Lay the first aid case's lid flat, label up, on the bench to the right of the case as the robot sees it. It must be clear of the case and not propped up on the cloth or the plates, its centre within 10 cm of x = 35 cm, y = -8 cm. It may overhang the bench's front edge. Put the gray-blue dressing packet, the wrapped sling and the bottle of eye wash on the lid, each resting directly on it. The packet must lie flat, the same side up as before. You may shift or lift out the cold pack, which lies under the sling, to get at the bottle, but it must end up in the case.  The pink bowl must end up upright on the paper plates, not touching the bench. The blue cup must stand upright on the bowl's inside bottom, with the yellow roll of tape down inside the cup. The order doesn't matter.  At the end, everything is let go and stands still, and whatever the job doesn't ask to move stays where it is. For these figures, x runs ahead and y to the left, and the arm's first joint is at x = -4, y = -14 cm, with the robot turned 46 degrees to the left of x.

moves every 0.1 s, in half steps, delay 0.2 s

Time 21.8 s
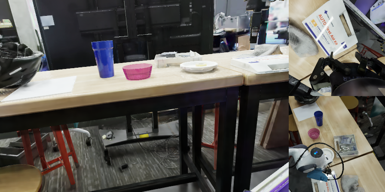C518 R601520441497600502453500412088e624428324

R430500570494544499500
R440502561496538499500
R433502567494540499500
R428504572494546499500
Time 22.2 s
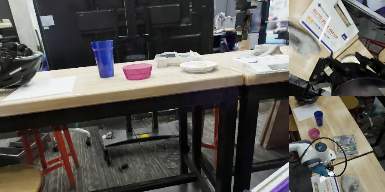C518 R594519448497600501438499422088e620426332

R438504562494538501500
R431506565494540501500
R426506569494546501500
R435506558494538499500
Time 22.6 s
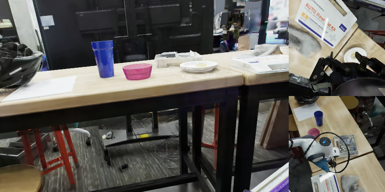C518 R587518456496600502425498434088e616426340

R429506564494540499500
R424508569494544501500
R433508557494538501500
R428510562492540502500
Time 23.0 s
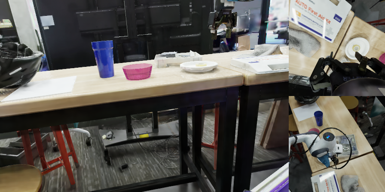C518 R579516463496600503414498449088e613426347

R423510565492544502500
R433510555492538502500
R427514558490540500500
R422518561490542500500
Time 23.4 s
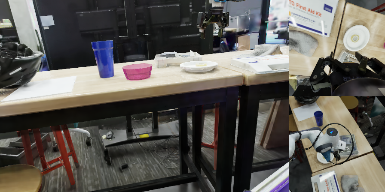C518 R572515471495600504406497466088e609427355

R427518556490538500500
R421522559488538503500
R418524562488540503500
R422526561488540503500
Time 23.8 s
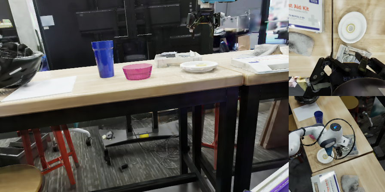C518 R565515479495600505402496481088e606428362

R416530565488540501500
R413536567488538501500
R408538571488540501500
R406544573490538502500
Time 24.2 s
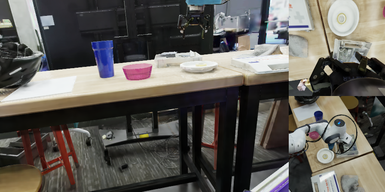C518 R555515488494600505400494500088e601432372

R408546571490536502500
R416546565488532503500
R428544554488528501500
R437540546488526501500
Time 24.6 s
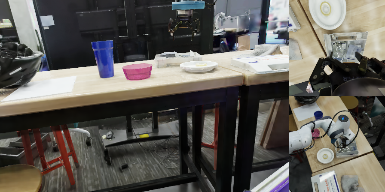C518 R545518498494600506402493516088e595438382

R445538537490522500500
R450534530490520500500
R456534523490516500500
R461532517490514500500
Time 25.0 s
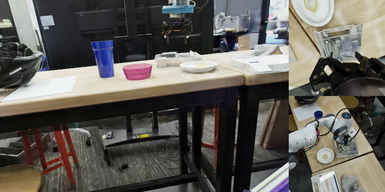C518 R538520505494600506404493526088e590445390

R464532514490514502500
R466532512492512502500
R468532512492512500500
R469534509490512500500
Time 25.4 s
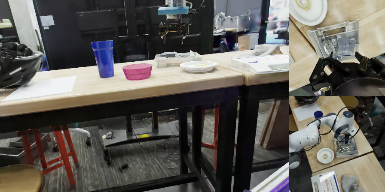C518 R535521508494600506405492530088e588448393

R472532504490510500500
R478532501490508500500
R481530498492508500500
R483530496492508500500
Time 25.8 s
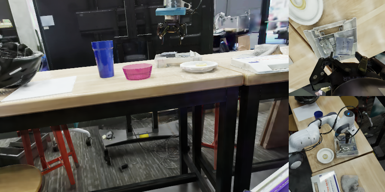C518 R533521510493600506406492533088e587451395

R484528493492506500500
R484530493492506500500
R485526495492506500500
R489520498494504499500
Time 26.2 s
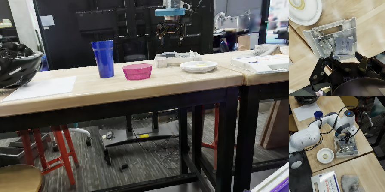C518 R533522510494600505406492534088e586452396

R494508501
hold
R502494501
R502494500
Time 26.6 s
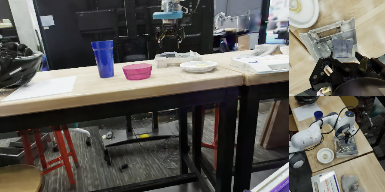C518 R531526510494600502407494536088e585454398

R501496498
hold
R501502496
R501502498
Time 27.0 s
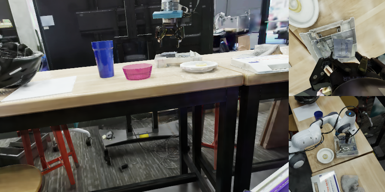C518 R531525510494600502407494536088e585455398

R501502496
R501502496
R501502498
R501502496
R501502498
R501502498
R501500498
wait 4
R503510505502496501500
R505524511
R505534511
R503538512
